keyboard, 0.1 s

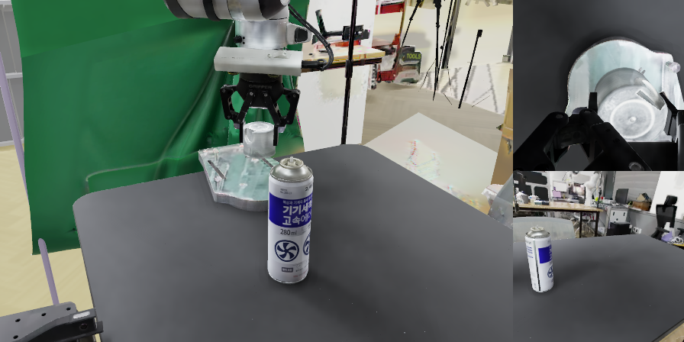R 5 318 796, -1 100 0, -98 -1 17, 57. Camera 442, 0 43 90, 100 0 0

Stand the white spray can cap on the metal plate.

> w1 x39
